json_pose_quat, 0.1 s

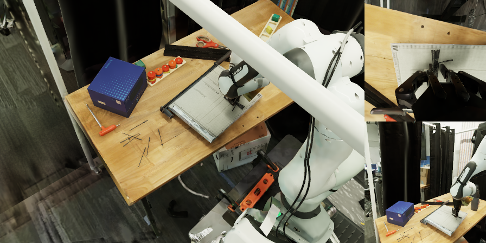R 445 -176 57, -2 -2 -100, -5 100 -2, 22. Camera -41 552 1234, 40 -36 -84, -67 -74 -1
{"arm": {"position": [0.445, -0.176, 0.057], "rotation": [0.008, 0.027, -1.000, 0.012], "gripper": 0.022}}

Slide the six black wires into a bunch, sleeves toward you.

{"arm": {"position": [0.447, -0.177, 0.062], "rotation": [0.006, 0.027, -1.000, 0.013]}}
